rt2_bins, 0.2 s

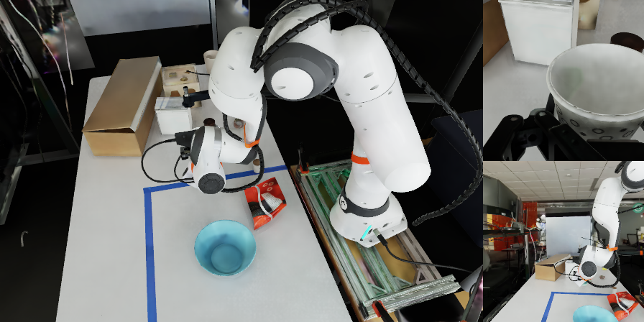R 399 -404 96, -1 -90 -43, -100 1 1, 75. Camera 453 439 919, -16 -65 -74, -97 24 0

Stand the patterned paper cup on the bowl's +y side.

0 128 128 128 128 128 128 35
